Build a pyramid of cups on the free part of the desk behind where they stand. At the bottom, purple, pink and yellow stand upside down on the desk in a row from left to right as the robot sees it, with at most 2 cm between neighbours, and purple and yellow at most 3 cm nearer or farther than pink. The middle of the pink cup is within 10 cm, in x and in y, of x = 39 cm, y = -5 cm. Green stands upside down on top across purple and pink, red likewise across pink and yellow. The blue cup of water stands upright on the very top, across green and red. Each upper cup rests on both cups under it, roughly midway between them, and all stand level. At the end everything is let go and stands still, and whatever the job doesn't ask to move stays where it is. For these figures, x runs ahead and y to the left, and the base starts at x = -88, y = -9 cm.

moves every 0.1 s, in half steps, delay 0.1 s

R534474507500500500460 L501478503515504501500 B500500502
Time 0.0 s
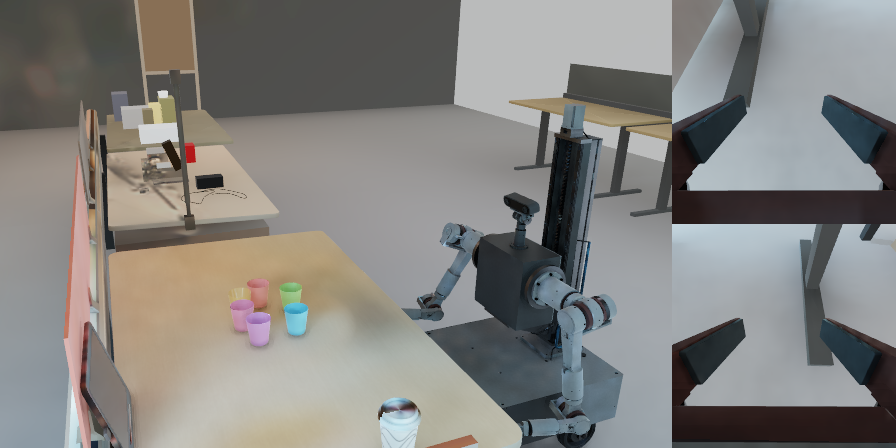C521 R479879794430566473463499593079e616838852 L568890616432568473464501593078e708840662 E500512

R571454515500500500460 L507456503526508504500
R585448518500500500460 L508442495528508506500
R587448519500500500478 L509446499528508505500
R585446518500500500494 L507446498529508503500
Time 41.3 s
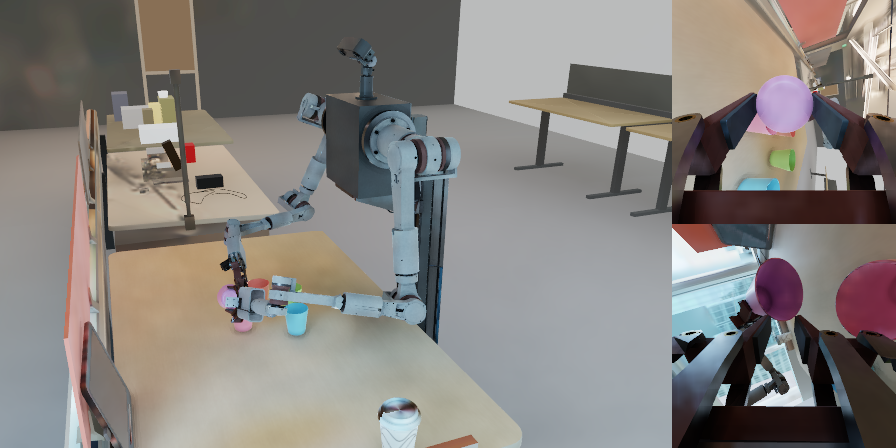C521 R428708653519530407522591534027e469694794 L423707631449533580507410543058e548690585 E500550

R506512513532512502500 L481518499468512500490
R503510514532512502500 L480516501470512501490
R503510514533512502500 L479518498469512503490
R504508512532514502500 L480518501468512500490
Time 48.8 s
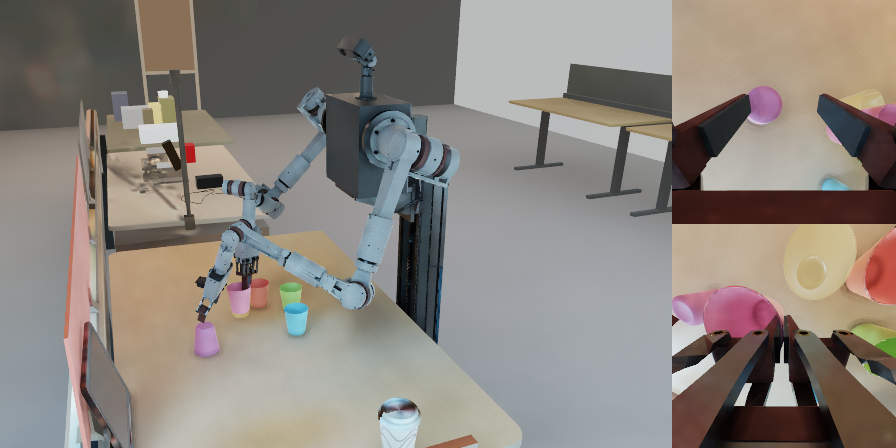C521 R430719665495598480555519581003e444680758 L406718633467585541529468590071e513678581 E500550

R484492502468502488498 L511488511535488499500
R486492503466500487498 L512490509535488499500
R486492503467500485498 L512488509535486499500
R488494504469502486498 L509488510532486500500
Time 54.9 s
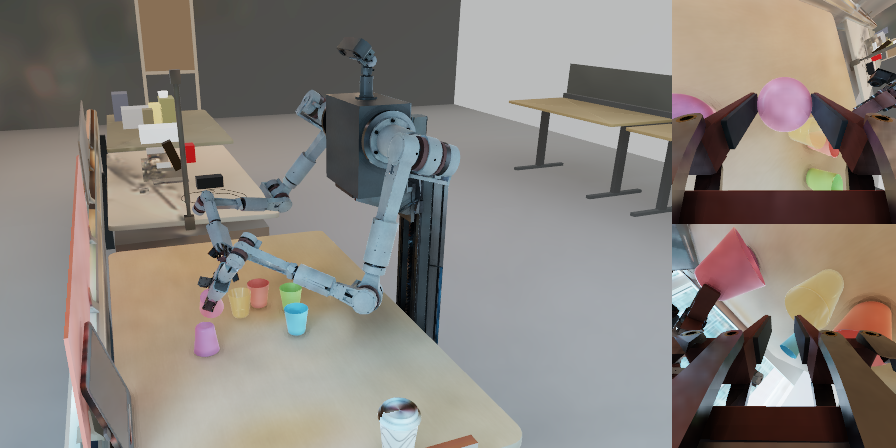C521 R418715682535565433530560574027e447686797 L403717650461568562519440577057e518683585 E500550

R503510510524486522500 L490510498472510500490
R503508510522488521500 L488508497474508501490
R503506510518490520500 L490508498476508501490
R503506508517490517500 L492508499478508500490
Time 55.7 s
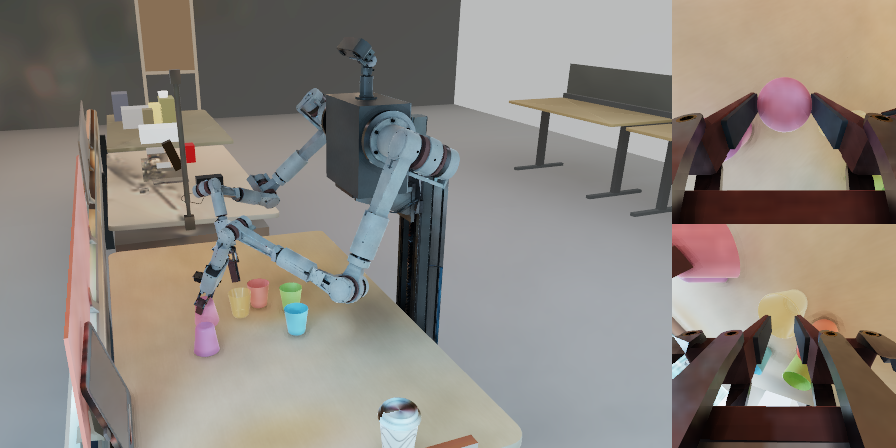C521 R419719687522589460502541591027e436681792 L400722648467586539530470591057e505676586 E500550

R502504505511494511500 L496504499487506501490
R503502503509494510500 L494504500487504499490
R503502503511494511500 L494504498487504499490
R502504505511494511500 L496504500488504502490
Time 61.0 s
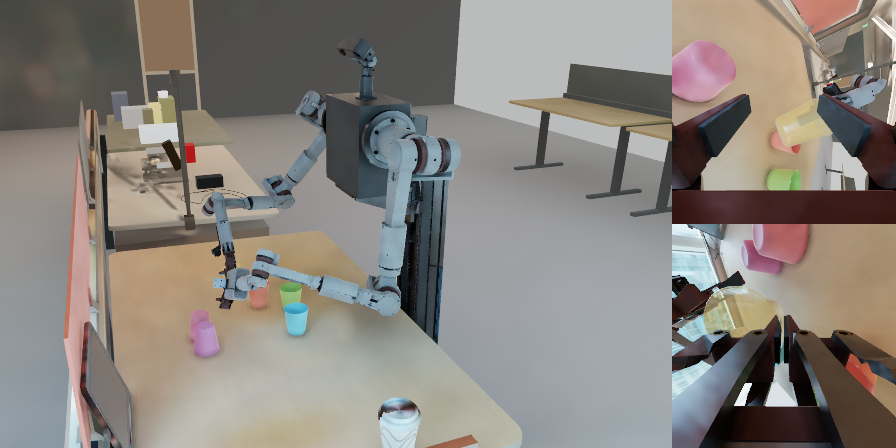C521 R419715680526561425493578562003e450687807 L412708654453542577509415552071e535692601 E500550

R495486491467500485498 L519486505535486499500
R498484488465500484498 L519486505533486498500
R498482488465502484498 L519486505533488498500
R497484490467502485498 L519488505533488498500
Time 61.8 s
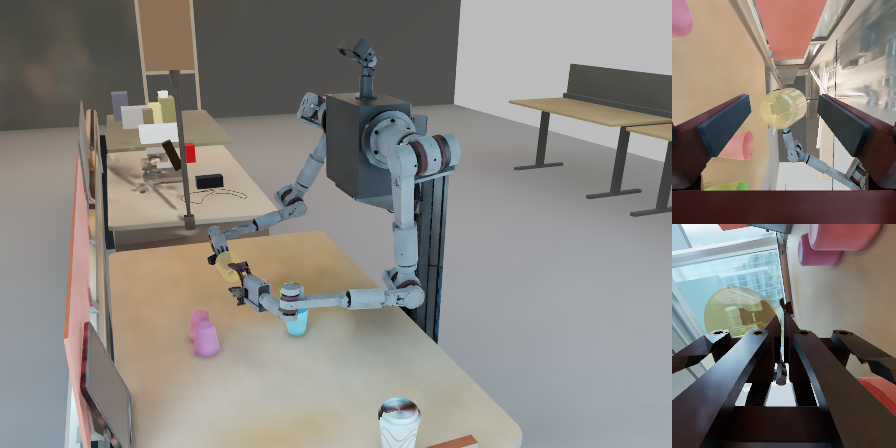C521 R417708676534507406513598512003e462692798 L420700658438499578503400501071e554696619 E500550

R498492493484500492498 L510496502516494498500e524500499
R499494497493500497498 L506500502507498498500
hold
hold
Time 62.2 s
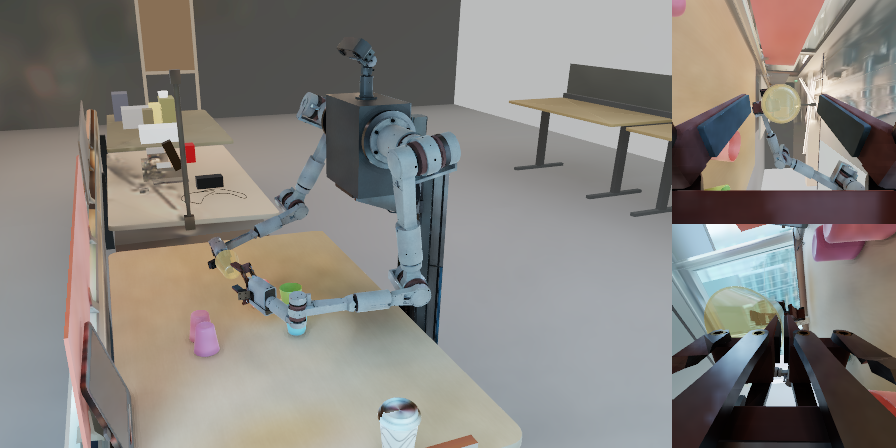C521 R417707675534496406518598502003e464693793 L422699658435492575502400491071e558696621 E500550

hold
hold
L496500509
L493500519
L491498524
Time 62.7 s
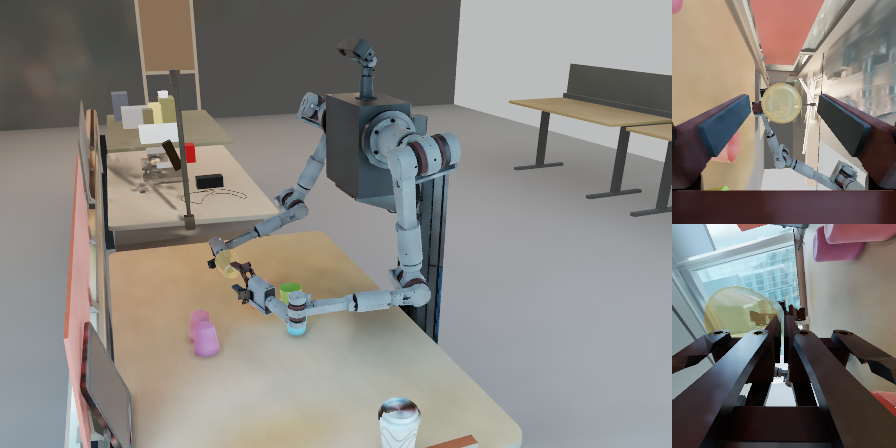C521 R417706675534496406518598502003e464693793 L421699659435491575502400491071e558696621 E500550

L491498524499498502500e501500492
L491498522e503500486
L493502523
L491500522
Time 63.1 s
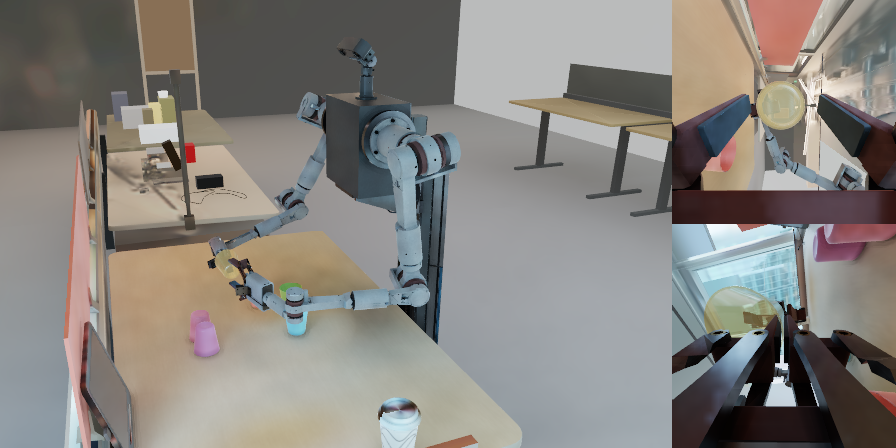C521 R417706675534496406518598502003e464693793 L419698663434491575504400491071e557696621 E500550

L492498520
L495498513500500500460e500500483
L499498504500500500460e504500474
L502502501498502499460
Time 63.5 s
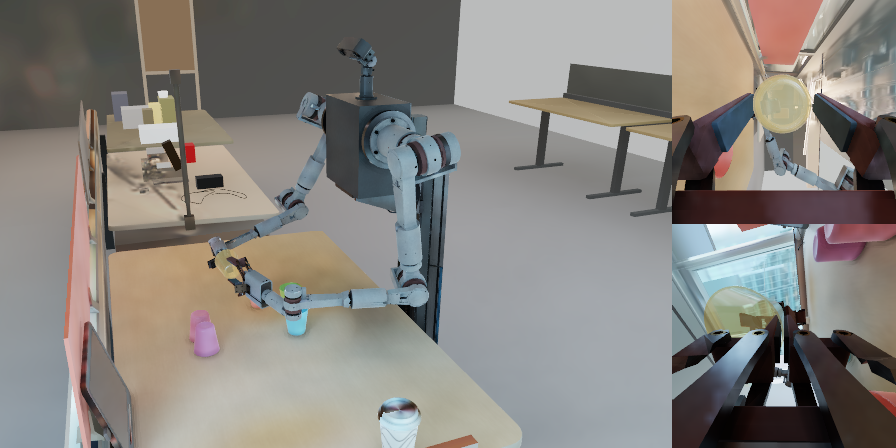C521 R417706675534495406518598502003e464693793 L417699668434491575503400491061e557696621 E500550

L502500501500500500460
R500500500500500500526 L500500500500500500460
R500500500500500500526 L500500500500500500460
R497500507501500498520 Le503500482
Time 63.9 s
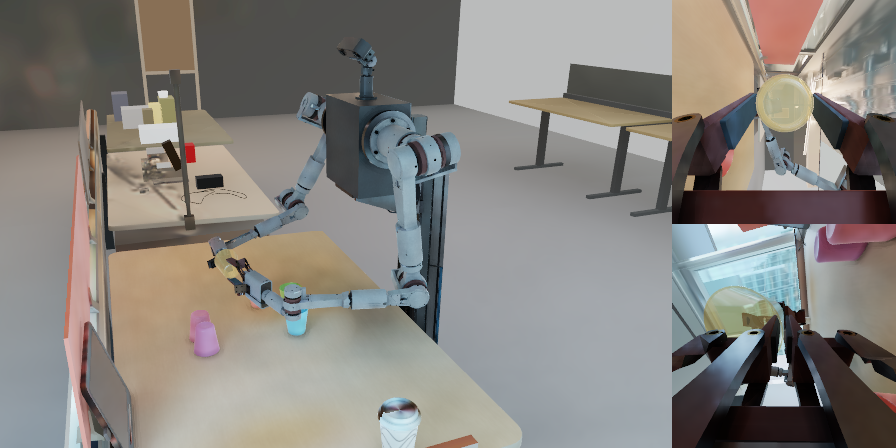C521 R417706675533495406518598501015e464693793 L417699667434491575503400491058e557696619 E500550

R495500517 Le504500480
R491500524
R490502526
R490502526
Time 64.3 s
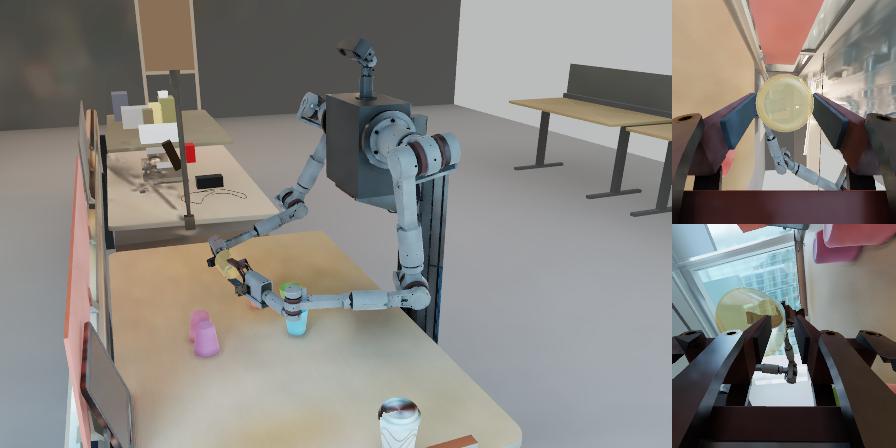C521 R416706678534495406518598502027e463693795 L418699667434492575503400491058e557696618 E500550

R490502526
R492502525502500501500 L504502491497500501490
R496502526504500501500 L506504479
R509506521511500504500 L498508482487504499490e492498460
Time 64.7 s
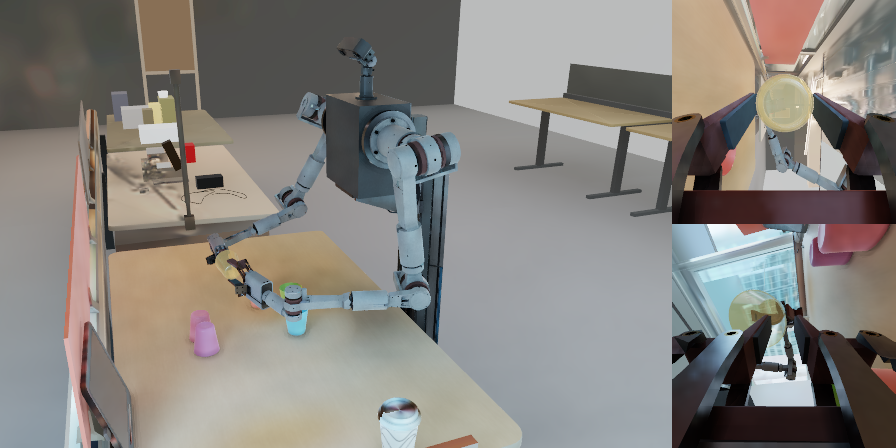C521 R414706684533496406518598502027e463692798 L418699666434492575503400492058e557696616 E500550

R518508514519500507500 L491512490478508500490e479498449
R524508510520500508500 L486512499471512502490
R527508508520500510500 L480516503468512500490
R527508508520498508500 L478514502467512502490
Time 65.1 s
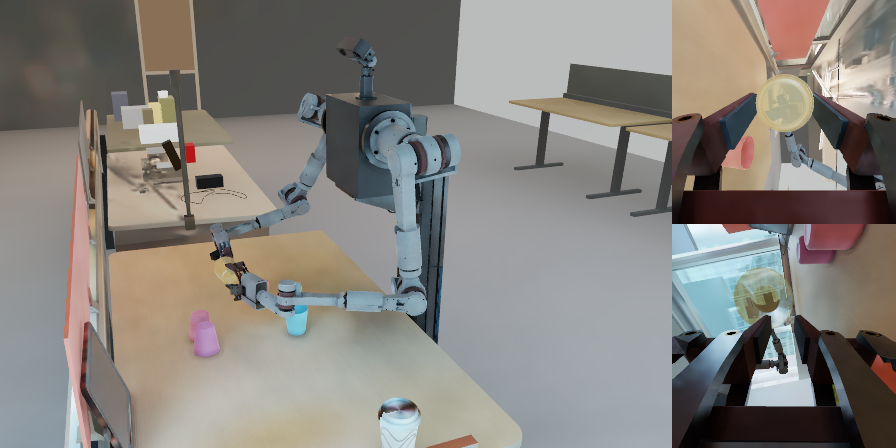C521 R418708686533510406513598515027e465692805 L416703665439505579503400509058e553696607 E500550

R527508508520498508500 L478514502467512502490
R527508508520500510500 L478514502465512501490
R527510508520500508500 L480514503465512501490
R527508508519500507500 L478512502467512502490
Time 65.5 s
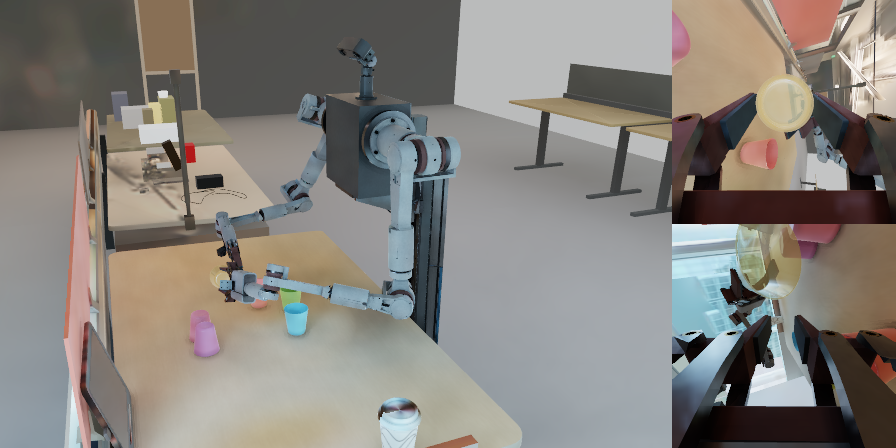C521 R423710688533526409507595530027e467691812 L411707665446525580506406534058e542693598 E500550

R525506508519500507500 L478514502468512500490
R527508508520500508500 L477514504468512500490
R528508507520498510500 L477514504467512502490
R528508507520498508500 L478512502467512502490
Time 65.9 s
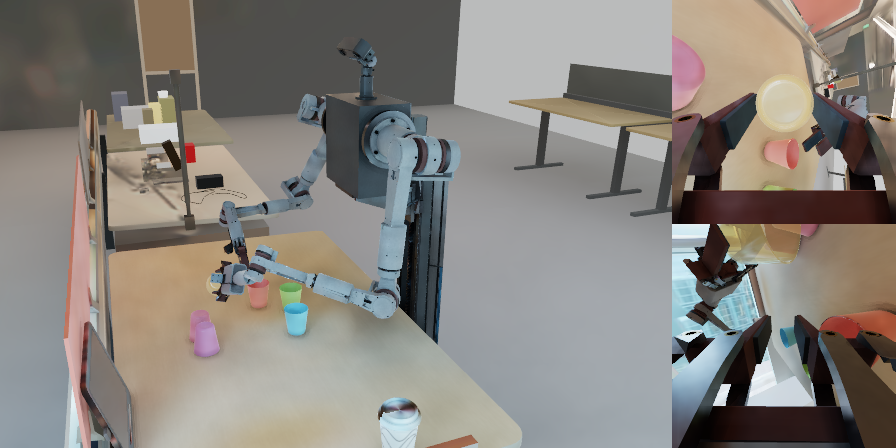C521 R429712689531541414502590544027e467690817 L407711665452545576510417556058e531690593 E500550

R526506506520500508500 L478512502468512500490
R525506508520500510500 L477514504467512502490
R525506508520500510500 L477514504467512502490
R526506506520500508500 L479514505468512500490
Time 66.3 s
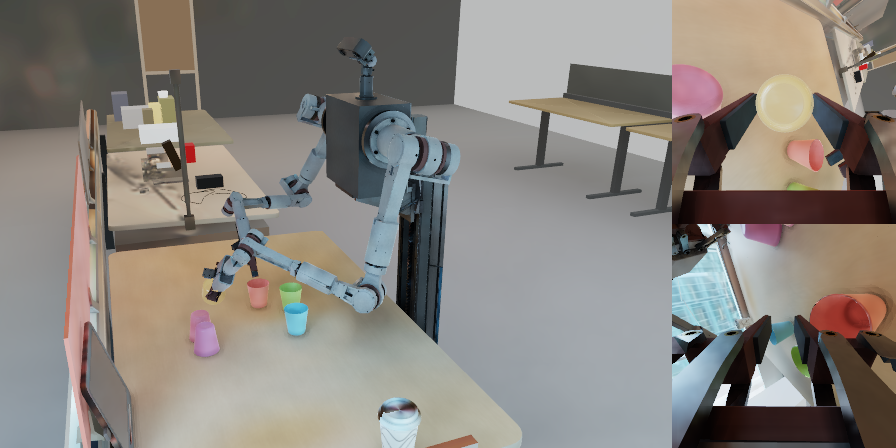C521 R435714691528556422496582558027e466689819 L402715665458563566517434573058e519685591 E500550

R526506506520498508500 L478512502468512500490
R524506505520498508500 L480510503471510502490
R524504505520500510500 L481508503473510502490
R526504506518500509500 L485510505476510501490
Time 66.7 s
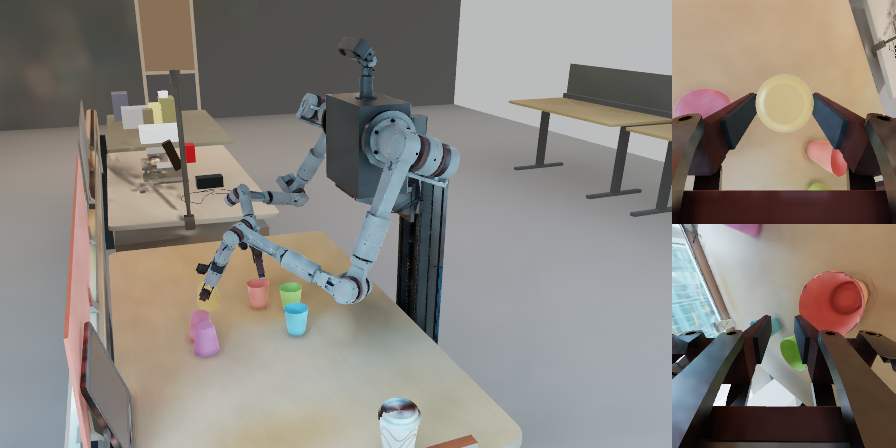C521 R439716693525568431492572569027e463688819 L399718665462575554522451584058e508680592 E500550

R528506507519498507500 L484508502478508500490
R526506504520498508500 L486508503481506499490
R525504503520500510500 L486506503482506502490
R525504503518500509500 L488508502482506502490
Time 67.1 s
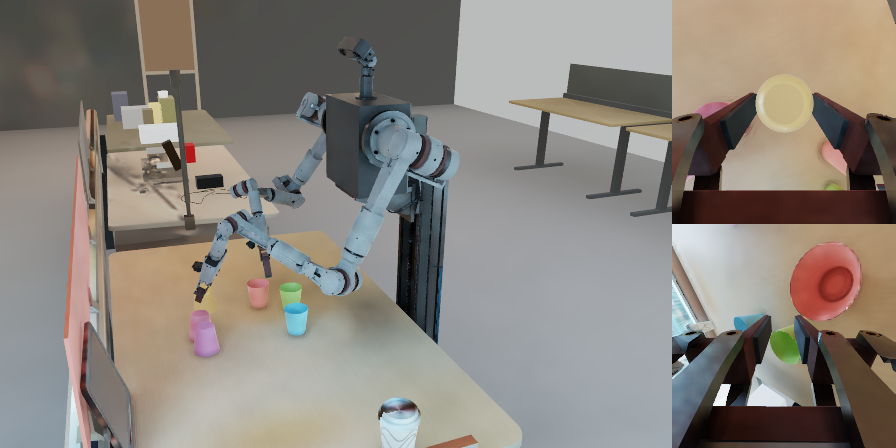C521 R445718695520581444488559580027e459689814 L395720665466584542528467590058e499675595 E500550

R525504503519498507500 L491508501485506500490
R523502502517498507500 L490504503487506499490
R521502502515500506500 L493504502487504499490e485492522
R520504504515500506500 L493504502489504500490e489496523
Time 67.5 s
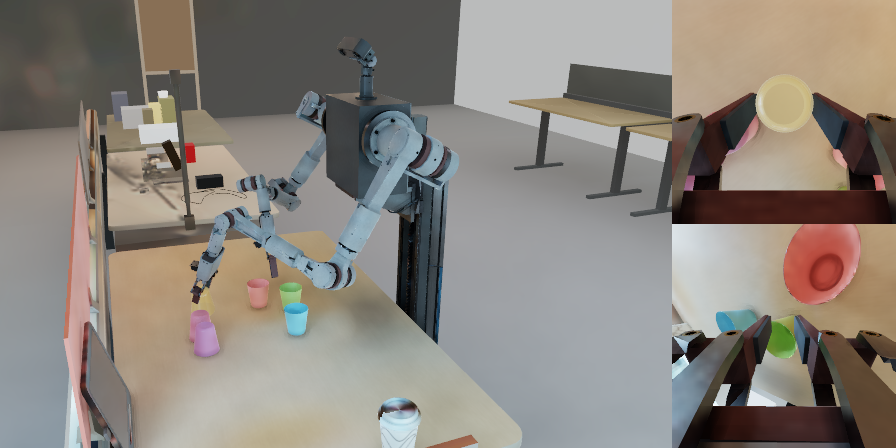C521 R450719696515588456485546587027e455689806 L393722665467588533531477592058e494672597 E500550

R519502501512498507500 L493504506491504501490
R515502500510500506500 L493506502491504501490
R514502501511500504500 L495504502491504501490
R514502501511498504500 L494504500491502501490
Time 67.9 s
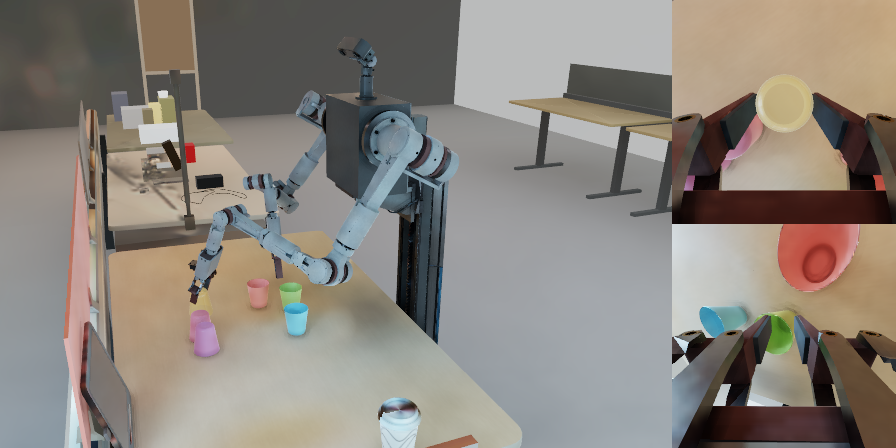C521 R454720697511593465483537591027e454689800 L392723665468590528534484593058e492670601 E500550

R513502501509500504500 L495504502491502501490
R511500500507500503500 L496504500492504499490
R510500502507500503500 L496504500492504499490
R510500502507500503500 L493504502491504501490e495498524
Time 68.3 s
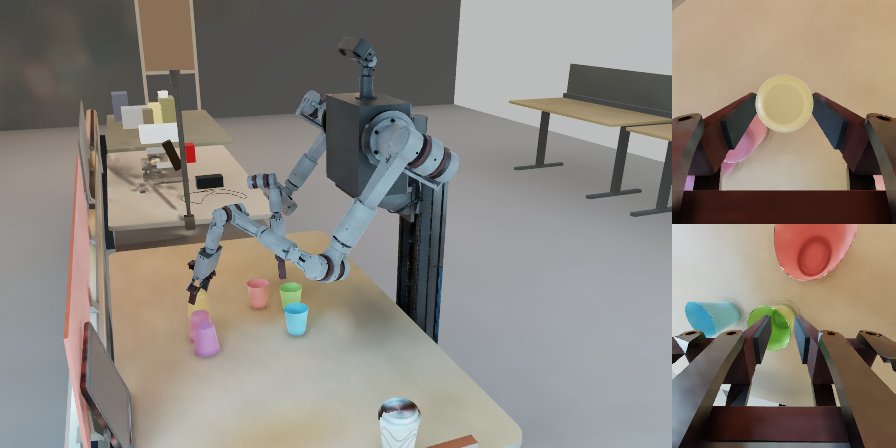C521 R456721698509595472482530594027e453689795 L391724665468592522536490593058e490669603 E500550

R509502499506500502500 L495504502491504501490e497500525
R507502498506500502500e507502481 L496502505494502500490
R508500501506500502500 L496504500491502501490
R509500499504500501500 L496504500491504501490
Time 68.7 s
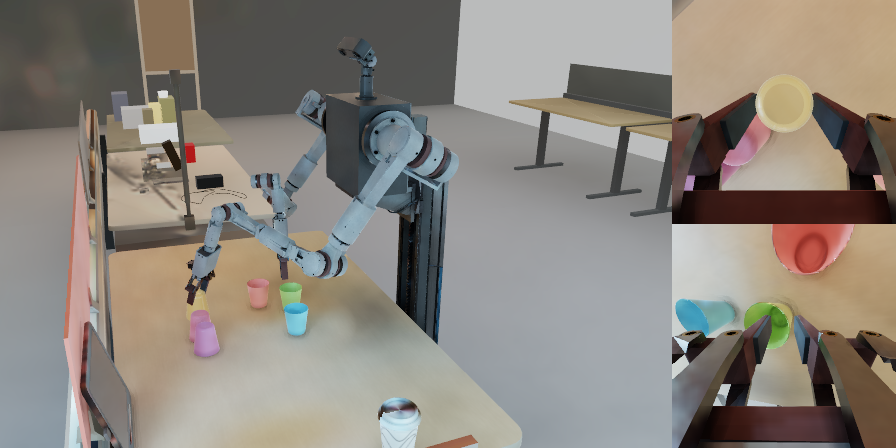C521 R458721698507597476481525595027e453690791 L390725665468593517538496593058e488668606 E500550

R506502500506500502500 L495504502494504500490
R507502503506500502500 L496502500
R506500500504500501500 Le504504512
R506500500506500502500 Le506506513
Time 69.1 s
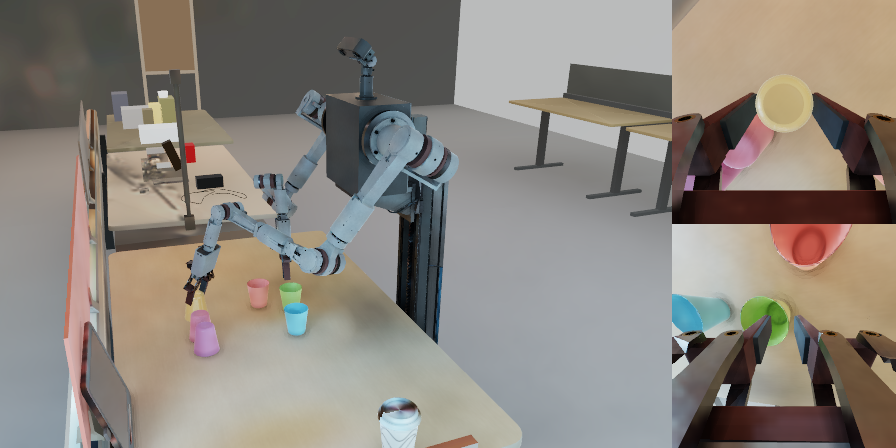C521 R460722699506598480481521596027e453690788 L389725665468594514539500592058e486667608 E500550

R506500500506500502500
R508500501506500502500
R506502502
R506502500504498501500
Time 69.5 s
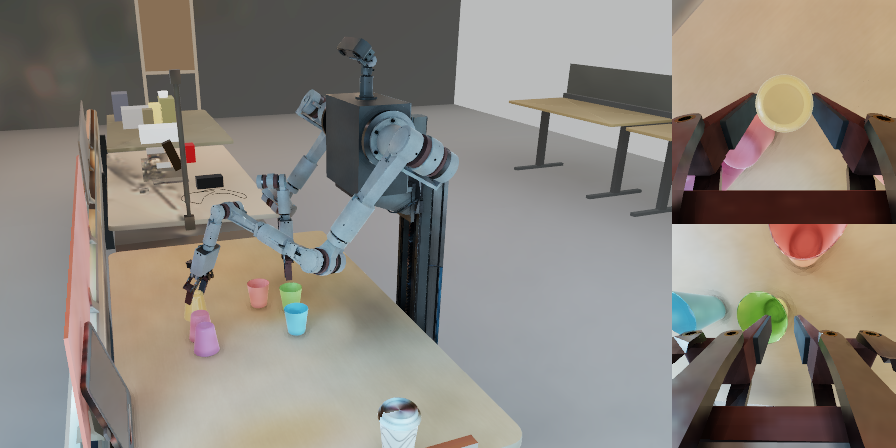C521 R461722699504599484480517597027e453690785 L388725665468594514540500592058e487667609 E500550

R506500500506500502500
R504500500
hold
hold
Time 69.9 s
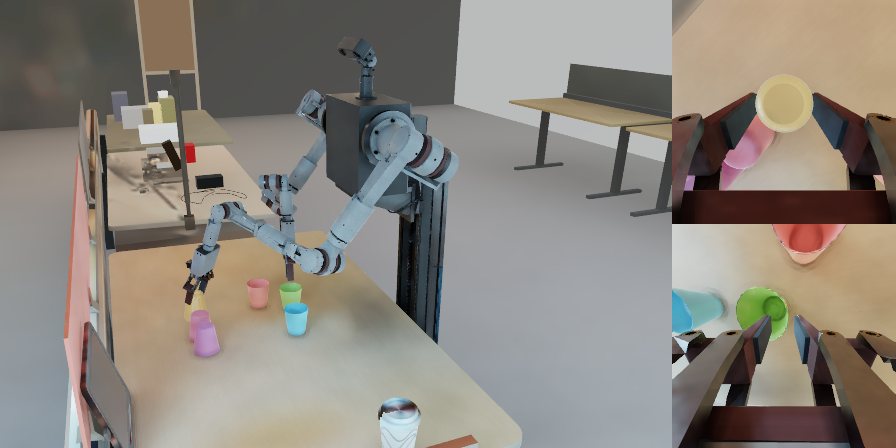C521 R462722699503599486480514597027e453690783 L388725665468594514540500592058e487667609 E500550

hold
R497508501
R495518502
R495524502
R497524501
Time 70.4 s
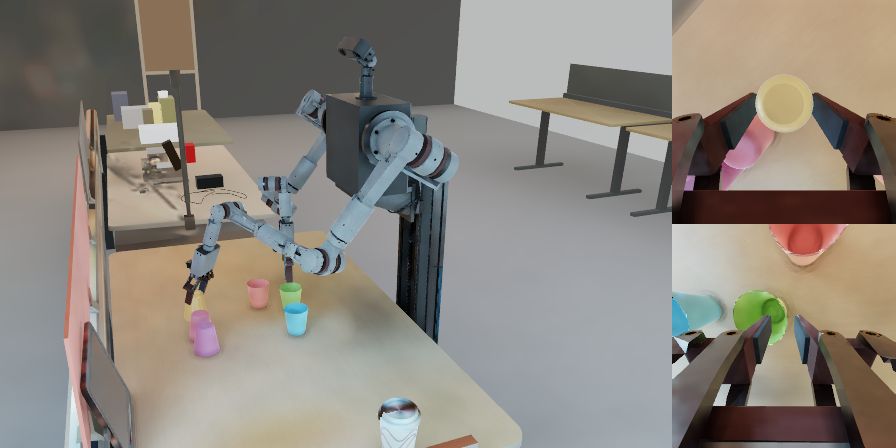C521 R461724699503599486480514597027e453690784 L388725665468594514540500592058e487667609 E500550

R500524500 L502508501
R501524498 L504516501
R503524499 L504520500
R503524499 L502518501
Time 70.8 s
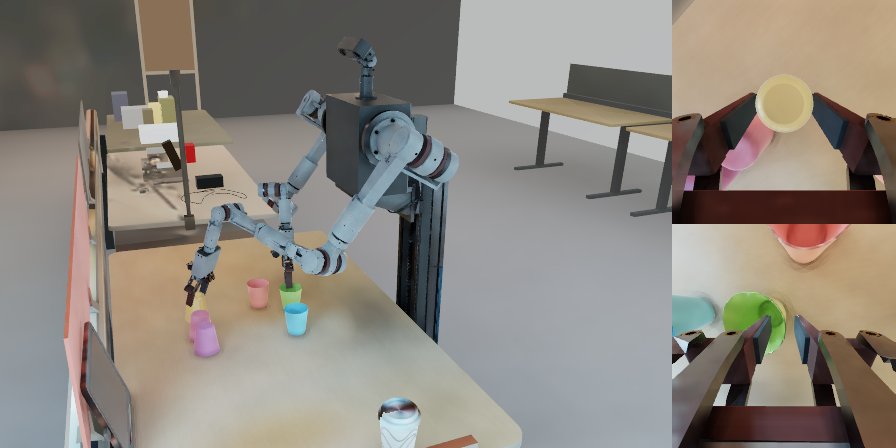C521 R461729698503599486480514597027e454690786 L389727666469594514539500592058e488668609 E500550

R501524498 L500516500
R501522498 L500516500
R502512501502500501473 L500516500
R502502501502500501473 L501516498
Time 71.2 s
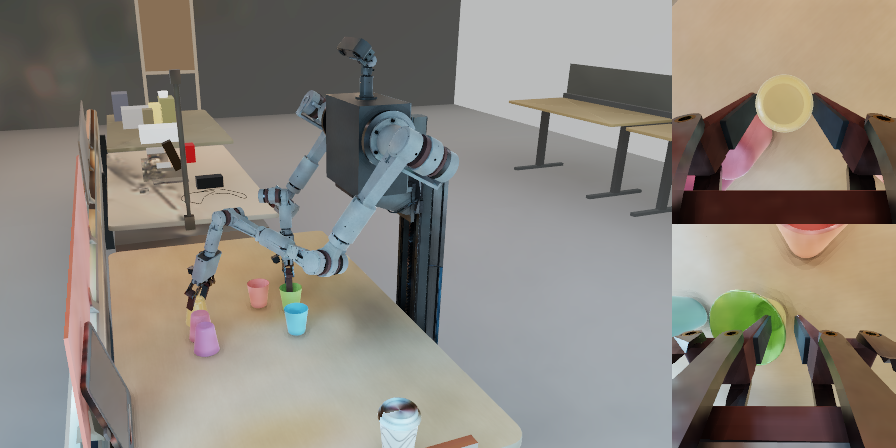C521 R461734698503599486480514597022e455691788 L389731666469594514539500592058e488669610 E500550

R501498498500500500484 L501508498500500500516e507506509
R500500500 L502502501500500500516e505506510
L502500501500500500514
L500500500500500500505
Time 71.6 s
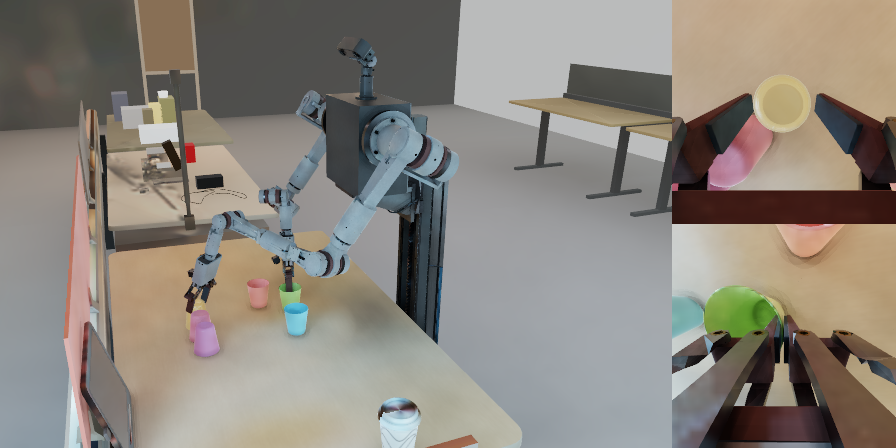C521 R461734698502599487480513597003e455691788 L389733665468594514540500592067e489670611 E500550

R499482497 L500476500
R496464499498500499498 L500452500
R487452490487500495498 L502422501504498501500
R478448485478500491498 L504402500508496501500
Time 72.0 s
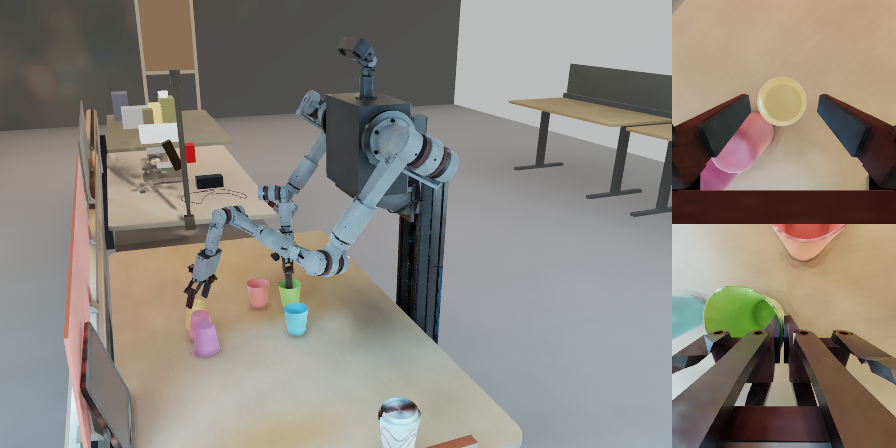C521 R461732699503599487480513597003e455690787 L390729665469594513540500592071e489669610 E500550

R467454485470500488498 L512426498522492500500
R463462484466500487498 L520456497532488500500
R466474489470502488498 L528476494535486499500
R469480490474502490498 L530480495537488499500e549532453
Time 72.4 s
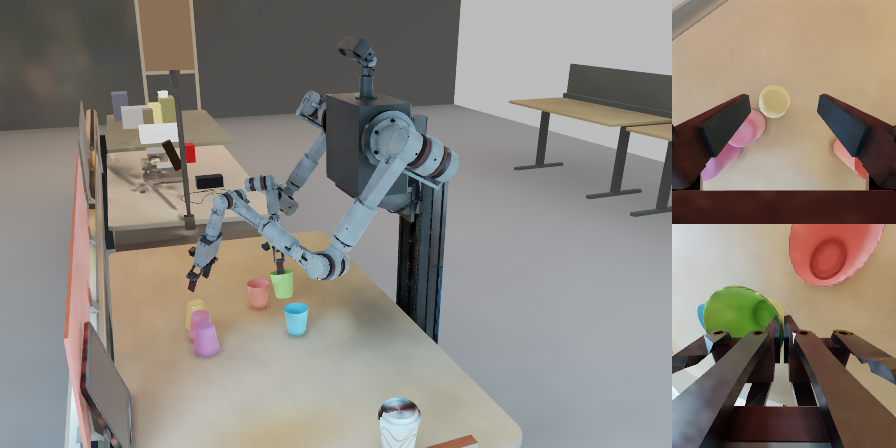C521 R455721693512592463482538591003e454690797 L393712666468590528534484592071e492671606 E500550

R471482491475502488498 L531484493535488499500e551530451
R471482491475502488498 L528484489532488500500
R471482491474502490498 L528482494535486499500
R472482489474500490498 L529482492535486499500
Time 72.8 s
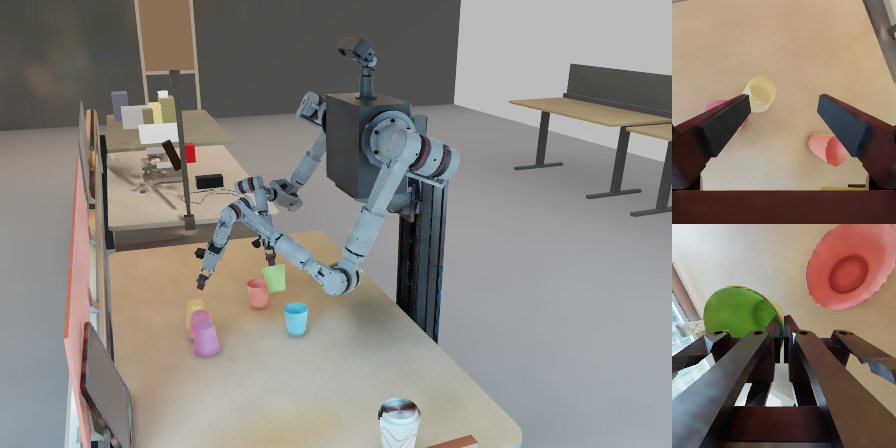C521 R449716690519581445486558581003e458689808 L399708665465580548526459588071e503678599 E500550

R472482489475500488498 L528482494537488499500
R470482488475502488498 L530484495537488499500
R472482489474502490498 L529484492535486499500
R472482489474502490498 L529484492535486499500
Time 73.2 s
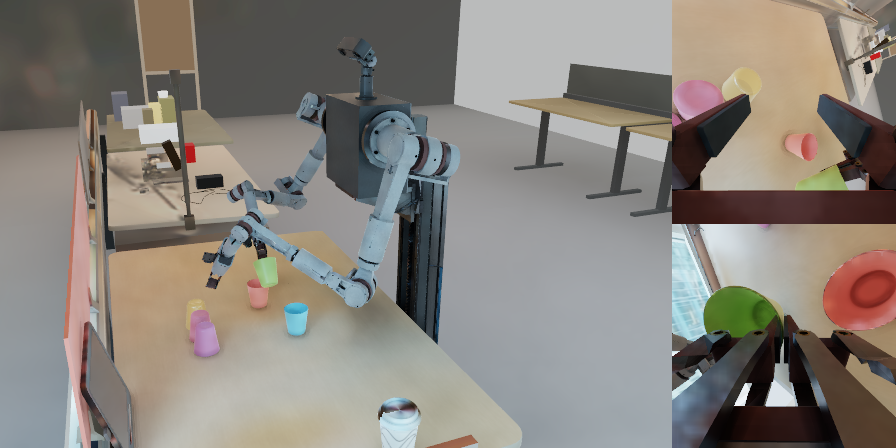C521 R443711687525567430491574567003e462689814 L405704664460565564518436575071e517686599 E500550

R472482489475502488498 L531482493535488499500
R472482489475500488498 L531482493535488499500
R473480487475500488498 L529482492535486499500
R471480486475502488498 L528484494536486497500
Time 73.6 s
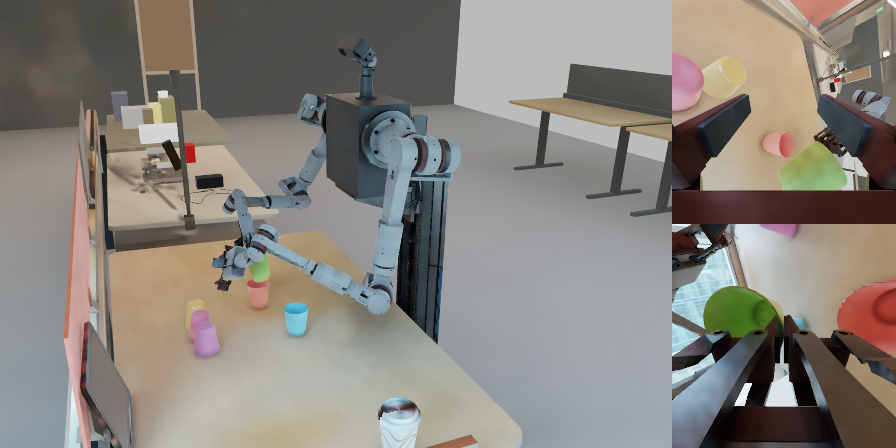C521 R438708685529552420496584553003e465690816 L410700664454549574512420559071e529691600 E500550

R474480485475502488498 L530484495535488499500
R474480485475500488498 L529482492535488499500
R471478486474500490498 L529482492535488499500
R471478486474502490498 L528484494535488499500
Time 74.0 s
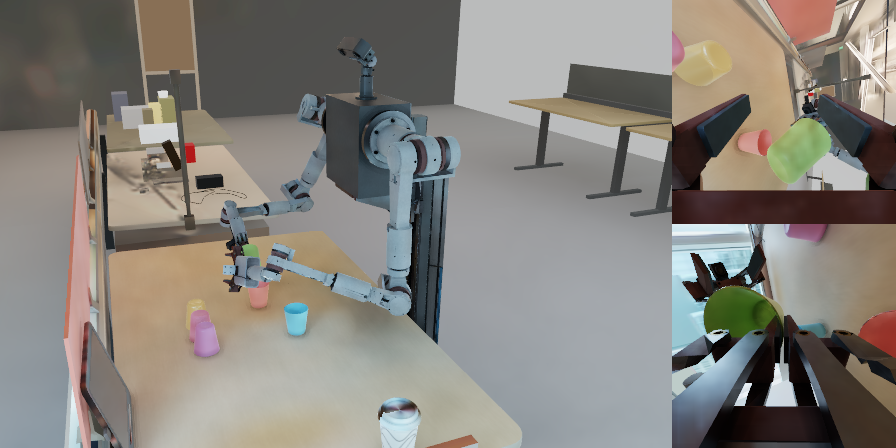C521 R431703681533530411505594534003e468692811 L417695662447526581506406534071e544695607 E500550

R474478485475502488498 L528484494536486497500
R474478485473500487498 L528482494537486498500
R471480486474500490498 L528482494535488499500
R471478486476502491498 L526484493533488498500
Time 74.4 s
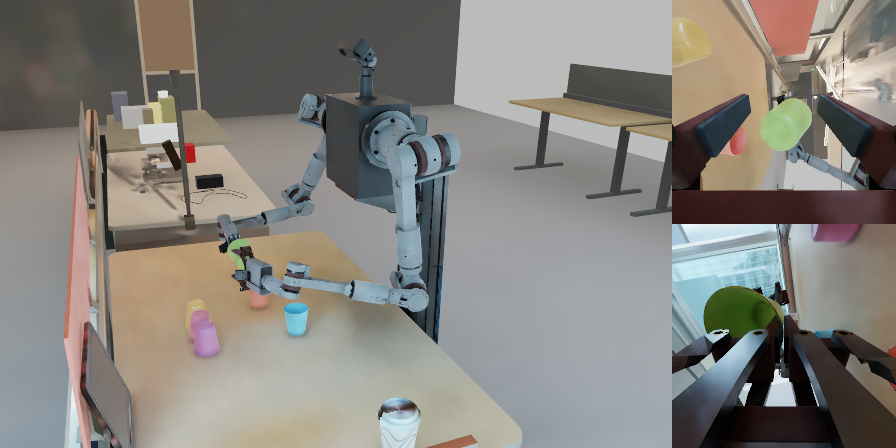C521 R427699679534512407512598517003e469693805 L422691661440507580504401512071e555696614 E500550

R480484490481502493498 L521488495524490499500
R486488492488500493498 L516492498518494498500e531498510
R493494495495500496498 L507496498509498499500e515498495
R496498499
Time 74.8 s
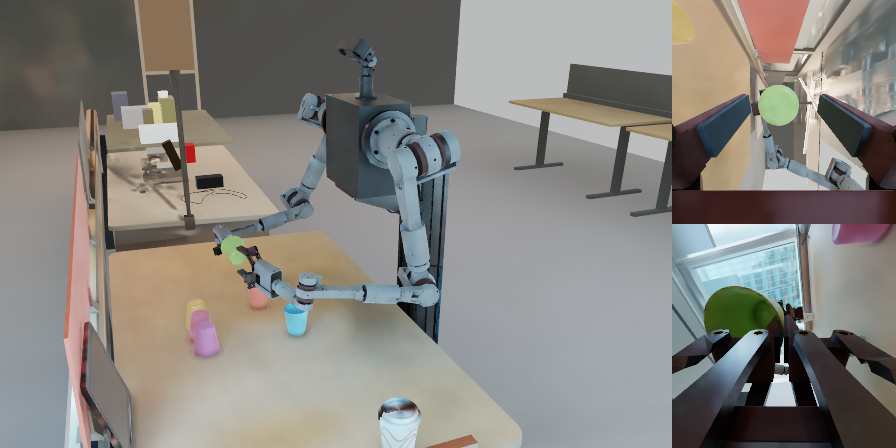C521 R422695677534497406518598503003e468694798 L426687660435492575503400492071e564696621 E500550

hold
hold
L496500509
L491502518
L490502520
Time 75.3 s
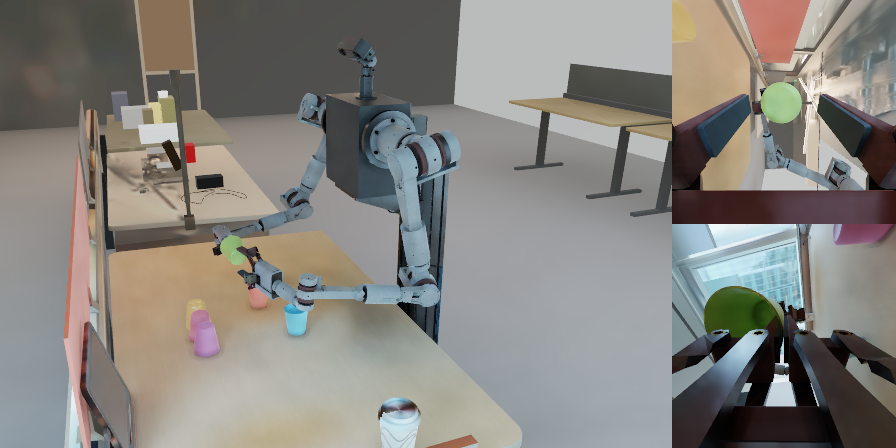C521 R422695676534496406518598502003e468694798 L426688661435492575503400491071e564696621 E500550

L491500522
L491500522e499500491
L491500522e499500487
L494502521
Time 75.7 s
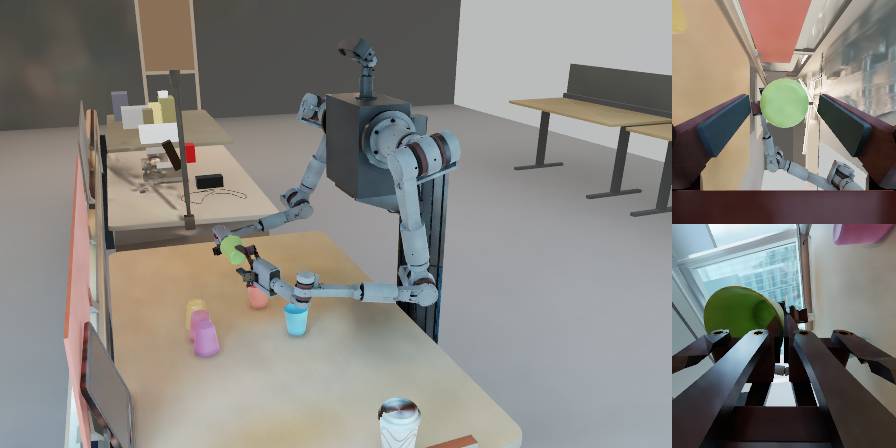C521 R422695676534496406518598502003e468694798 L424688666434492575503400491071e563696622 E500550

L492500520
L496500511500500500460
L499498502500500500460e503500482
L500498500502500501460e504500478
